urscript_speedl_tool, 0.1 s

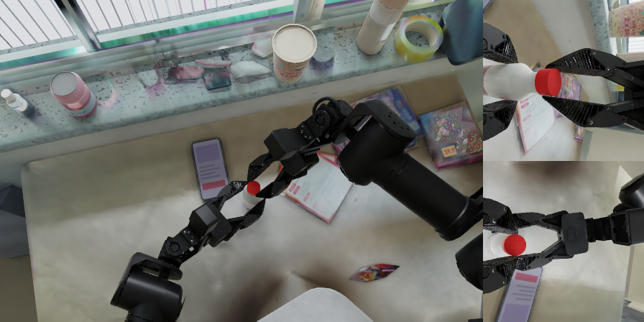R 31 878 217, -56 77 -32, -50 0 87, 30. L 33 949 220, 71 34 61, 65 0 -76, 47. Camera 1021, 0 95 30, 100 0 0

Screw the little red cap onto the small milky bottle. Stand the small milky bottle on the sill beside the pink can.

speedl(in_tool([-0.006, -0.004, 0.001, 0.00, 0.00, 0.00]), a=5) # right
rq_move(201) # right
speedl(in_tool([0.000, 0.000, 0.000, 0.00, 0.00, 0.00]), a=5) # left
rq_move(155) # left
